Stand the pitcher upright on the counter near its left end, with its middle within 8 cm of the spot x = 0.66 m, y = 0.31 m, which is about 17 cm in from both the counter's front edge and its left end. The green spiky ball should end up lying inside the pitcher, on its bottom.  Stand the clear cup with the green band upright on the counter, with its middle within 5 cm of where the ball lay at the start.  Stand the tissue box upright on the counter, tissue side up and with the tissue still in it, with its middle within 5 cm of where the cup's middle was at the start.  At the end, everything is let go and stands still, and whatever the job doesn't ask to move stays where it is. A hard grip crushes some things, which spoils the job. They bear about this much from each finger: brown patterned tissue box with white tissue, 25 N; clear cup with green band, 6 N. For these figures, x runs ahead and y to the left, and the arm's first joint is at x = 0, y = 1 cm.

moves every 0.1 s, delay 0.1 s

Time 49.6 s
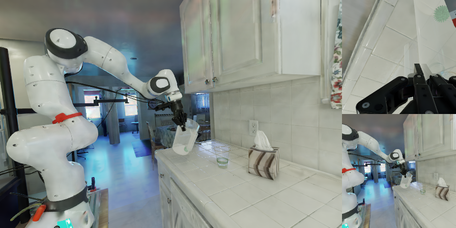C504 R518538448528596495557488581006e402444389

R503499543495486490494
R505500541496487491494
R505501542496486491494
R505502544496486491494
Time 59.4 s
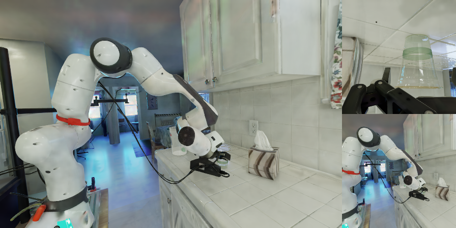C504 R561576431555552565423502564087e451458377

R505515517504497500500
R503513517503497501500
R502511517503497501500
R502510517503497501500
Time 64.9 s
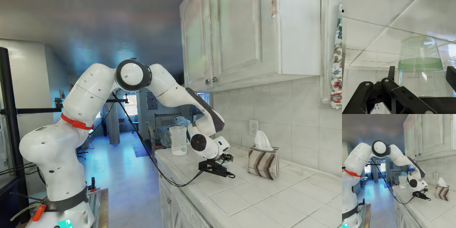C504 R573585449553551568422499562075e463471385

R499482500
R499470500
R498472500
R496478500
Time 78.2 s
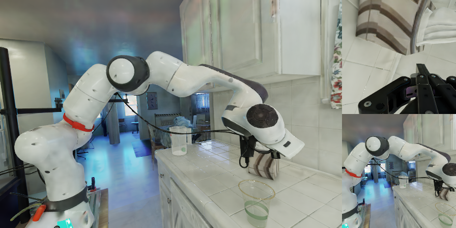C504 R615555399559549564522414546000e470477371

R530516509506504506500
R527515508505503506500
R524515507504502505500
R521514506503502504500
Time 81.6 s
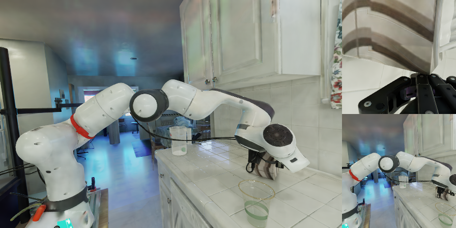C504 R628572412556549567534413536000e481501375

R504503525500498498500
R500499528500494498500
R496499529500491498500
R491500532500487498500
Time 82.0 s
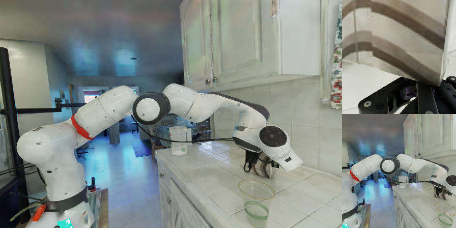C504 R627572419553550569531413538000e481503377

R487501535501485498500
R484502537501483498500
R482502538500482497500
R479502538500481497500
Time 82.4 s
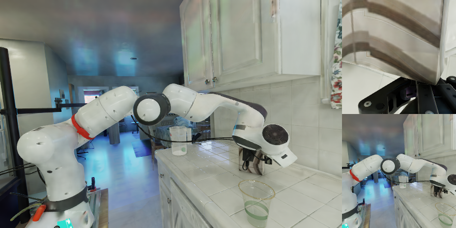C504 R621572429540549577526413542000e482504378

R478502538500481497500
R476502536500480496500
R475502534500480496500
R473502532501481496500
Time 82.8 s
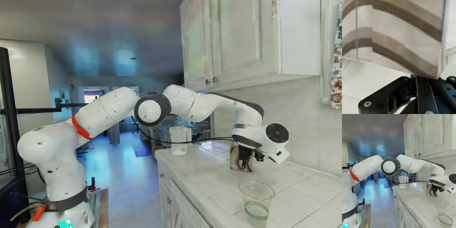C504 R611572440524550584518413546000e482505379

R472501531501481496500
R470501529501481496500
R471501527501482496500
R480500520501486496500
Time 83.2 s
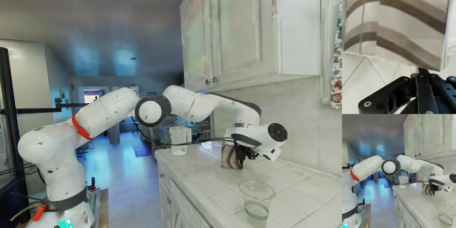C504 R601573448508549587509413548000e482505380

R483500516501488496500
R486500514501490496500
R487500512501490496500
R492500510501493497500
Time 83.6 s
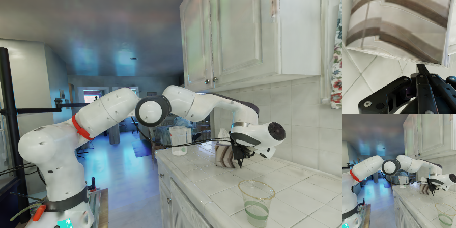C504 R595573451499549587503413549000e482505381

R493500509501494497500
R495500509501494496500
R494500509501494496500
R494500509501494496500
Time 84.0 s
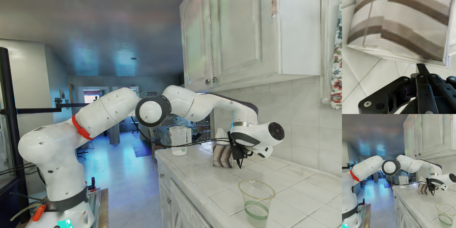C504 R592573452494549587501413549000e481505381

R494499509501494497500
R494499509501494497500
R497499508501496496500
R501499507501497496500
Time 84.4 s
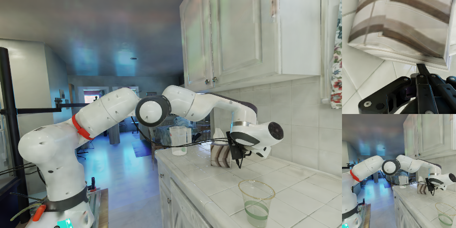C504 R589573453490549587499413549000e481505381

R502499506501498496500e502506497
R503499505501498497500
R504498504502499497500
R507498503502500497500
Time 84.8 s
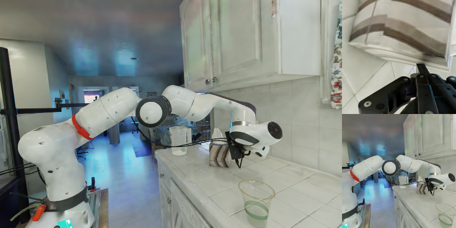C504 R588573454489549586498413549000e482505381

R508499502502501497500
R507501502501500497500
R505502501
R503502501
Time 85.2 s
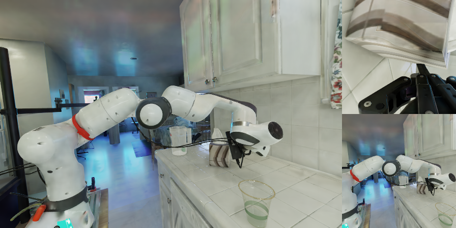C504 R589572455490548587496412548000e482506380

hold
hold
hold
hold
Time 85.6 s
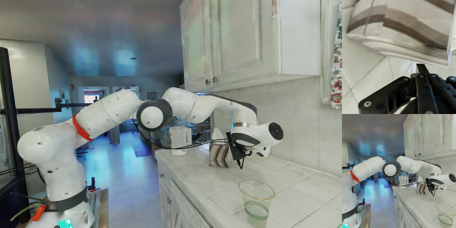C504 R590573455490548587495412548000e482508380

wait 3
R498488488496496495500
R498477476492492490500
R495467467489488486500
R490460463487486484500
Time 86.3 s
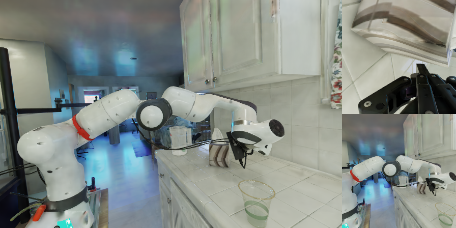C504 R591570451490554584485416552000e481505380

R480462467487485484500
R471467473486484484500
R460475478486484485500
R452480482486484485500
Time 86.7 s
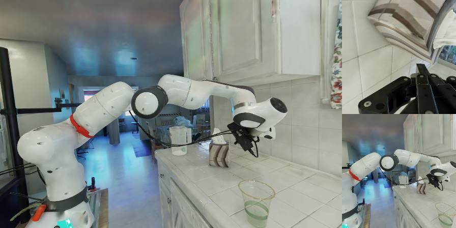C504 R589560443489566575462428558000e478494380

R449482484486485485500
R448483484485485484500
R447484485485486483500
R446484487486486483500
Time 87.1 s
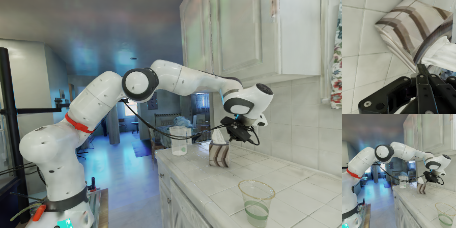C504 R579555441490577563442445559000e469479383

R445486491486486483500
R445487494487486483500
R446490498487486483500
R447491501487486483500
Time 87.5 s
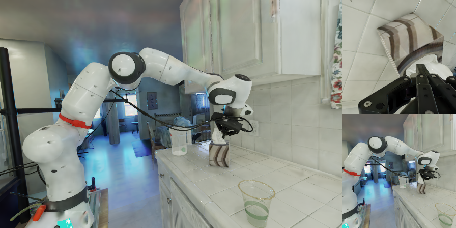C504 R569550442497586551424465555000e457465385

R449493505487486483500
R450494509487486483500
R454496512487486483500
R457497514487486483500
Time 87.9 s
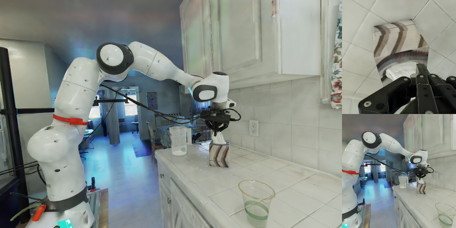C504 R559548448507592539412487546000e446457388

R463499517487486483500
R469501519487486483500
R477503523487486483500
R483505525488487484500
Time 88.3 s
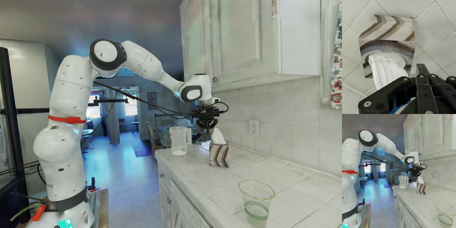C504 R553548457519594527405510531000e439453390

R491507529488488484500
R498509531488488484500
R505511534488488484500
R510514536488488484500
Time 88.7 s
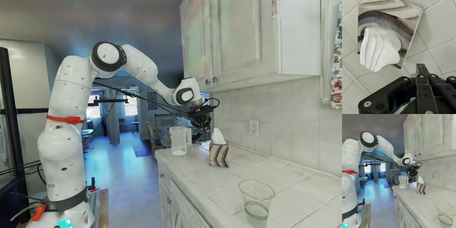C504 R552549468532593519406530513000e437454394

R511512524492493489500
R516514523493494490500
R520516522492494489500
R524522521492494489500
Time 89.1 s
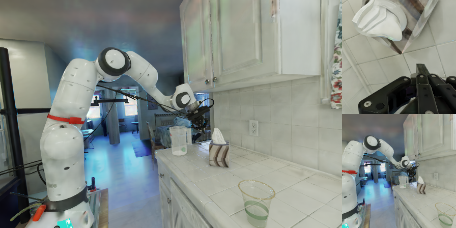C504 R554552477542590515409542500000e439457400

R525528522492494489500
R525534518494496492500
R525534511496498493500
R523530506497499495500
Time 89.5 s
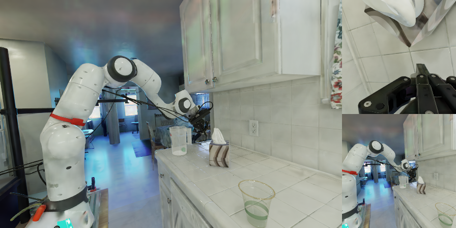C504 R559561484548587513414550490000e443463407

R518519502498500496500
R515514500499501497500
R513511500
R511510499499502498500
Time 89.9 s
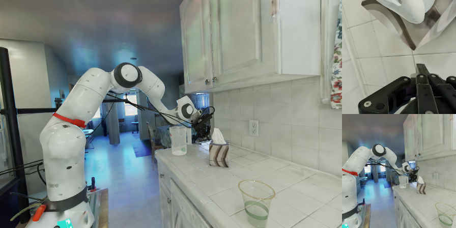C504 R563567485550585512415552487000e447468411

R511510499
R510510499499501498500
R509510499
R509509498
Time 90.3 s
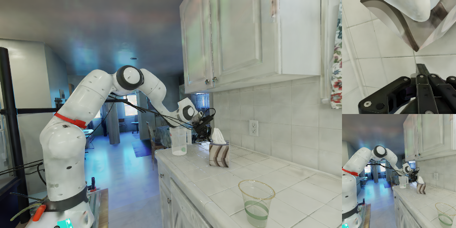C504 R565570486551585512416552486000e448471412

R509509497499502498500
R508506497
R507504496
R505502496
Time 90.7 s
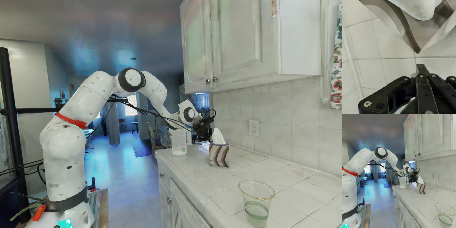C504 R566573487552585511417553485000e449473413

R504500496
R504499495
R504499495
R503500496
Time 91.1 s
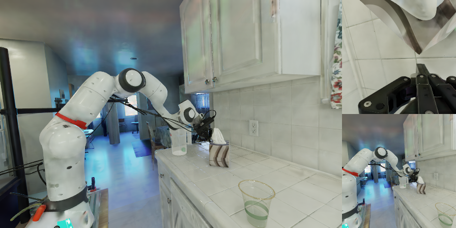C504 R567572486552584511417554486000e449473414

R501501497
hold
hold
hold
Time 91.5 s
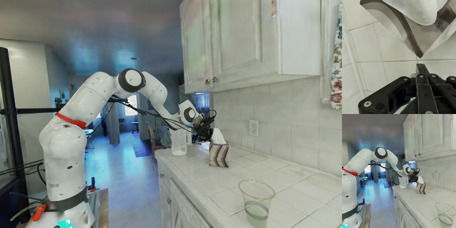C504 R567573486553584510417554487000e449473414

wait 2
R500503495
R501506490
R502507483
R501507478
R500505475
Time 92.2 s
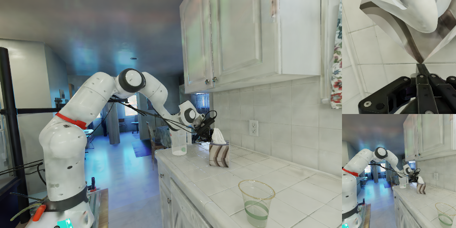C504 R569574483554584510417555487000e449474414

R499502473
R497500474
R494498475
R493497477499497501500
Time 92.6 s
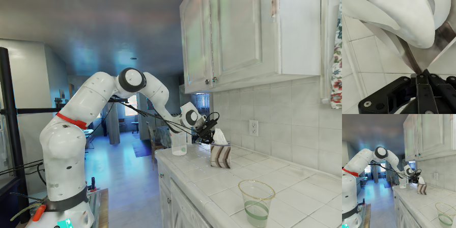C504 R571576478554583510417555489000e450473413

R491496482499497501500
R491496483499497502500
R491496483499498502500
R491496483
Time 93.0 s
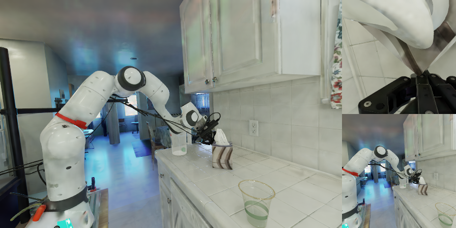C504 R571576474554583510417555488000e450472411

R491496483
R491496484500497501500
R491496487500497501500
R491497489499497502500
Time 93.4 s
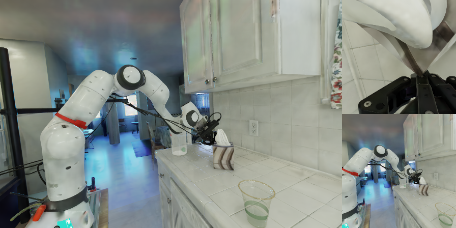C504 R571575472554583510418555489000e450471410

R491497491499498502500
R491496493
R491496493
R491496493
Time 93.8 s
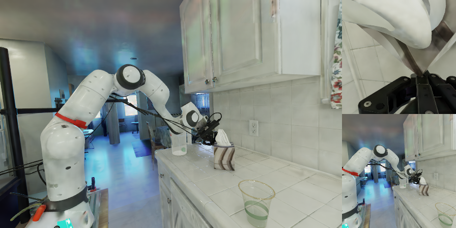C504 R571575471554583510417555488000e450470409

R492497494
R493497496
R495499498
R497500499
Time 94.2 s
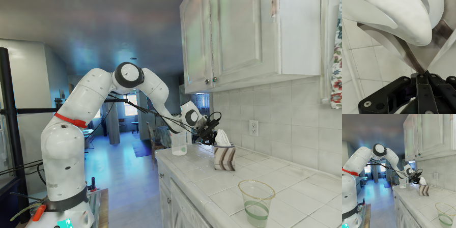C504 R569574470553584511417554487000e449469408

hold
R501502501
R502502501
R502501501
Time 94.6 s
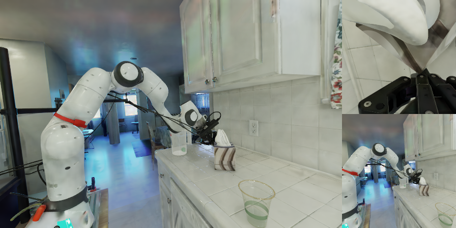C504 R568574469553584511417554486000e449468408

R502501501
R503501501
R503501501
R503501502
R503500502
R497492508
R491483515
R481464515
R471447512
R463435505
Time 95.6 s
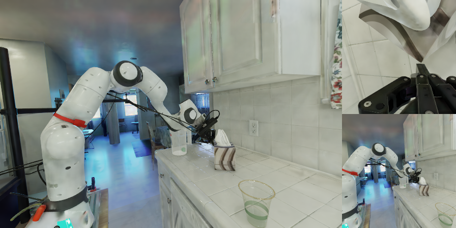C504 R566569474553584511417554485000e446465407

R458431497
R455443487
R455456481
R456469477500502500540
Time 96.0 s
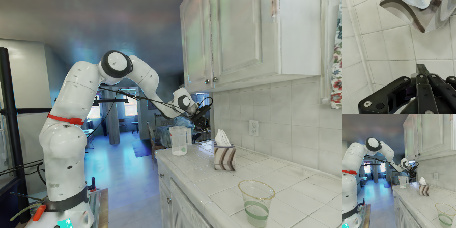C504 R558551475553584512417554485000e438457402

R458476476500501500540
R458479477500501500540
R459478478500501500540
R458477479500502500540
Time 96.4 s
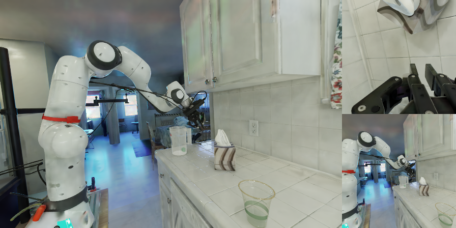C504 R547542471553584511417554485027e429450393

R458476479501502500540
R459476479501502500540
R459476479501501500540
R468484483501501500535
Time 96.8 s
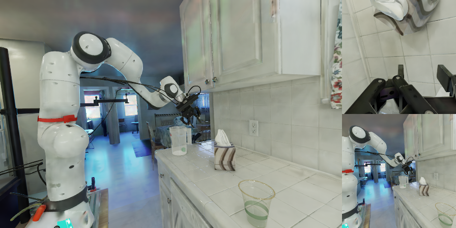C504 R538535466553584510417554485061e422446386

R477491488501501500526
R485498493501501500518
R490502496501501499509
R493504498
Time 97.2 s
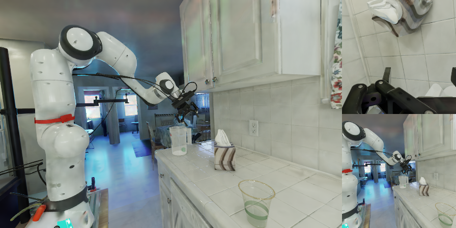C504 R534532464552585511417553485087e418444381

R494503499
R494501499
R497499500
R499498500
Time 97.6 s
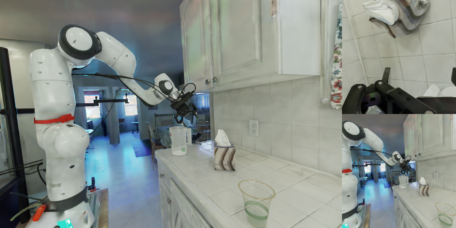C504 R532533463553584510417554486087e417444380

hold
hold
hold
hold
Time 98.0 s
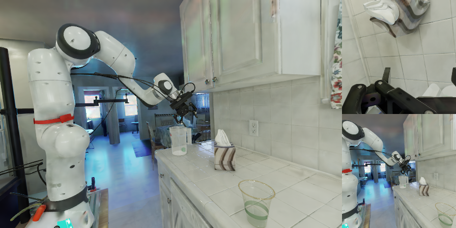C504 R532532463553584511417554487087e417443379

hold
hold
hold
hold
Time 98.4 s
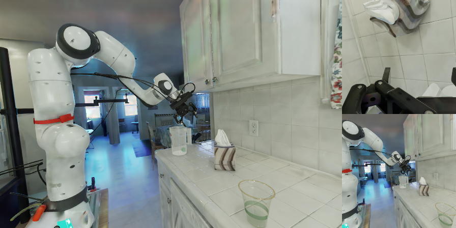C504 R532532463553584511417554487087e417443379

hold
hold
hold
hold
